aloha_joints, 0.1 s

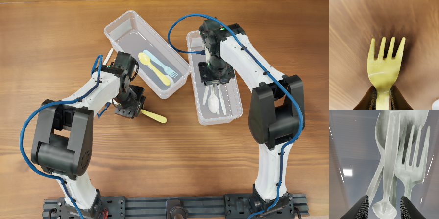R joints 17 125 100 -69 0 11, 384 -134 55, -7 -2 -100, 9 -100 1, 30. L joints -17 109 67 -46 17 -85, 308 108 20, -7 -29 -95, 93 -36 4, 14. Camera 21 29 903, 31 0 -95, -2 -100 0
[-0.304, 1.907, 1.174, -0.806, 0.296, -1.475, 0.15, 0.305, 2.182, 1.743, -1.196, 0.000, 0.198, 0.32]

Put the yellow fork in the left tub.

[-0.304, 1.778, 1.353, -1.001, 0.290, -1.399, 0.00, 0.262, 2.156, 1.994, -1.400, 0.000, 0.121, 0.33]
